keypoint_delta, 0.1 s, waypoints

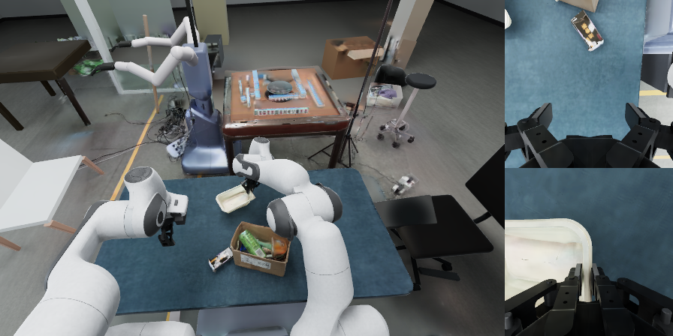R -46 1000 770, -19 98 -11, 85 22 47, 10. L -308 772 414, 0 100 3, 4 3 -100, 85. Camera 1090, -2 73 68, 100 3 0

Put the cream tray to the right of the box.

R506495499509502502491498495
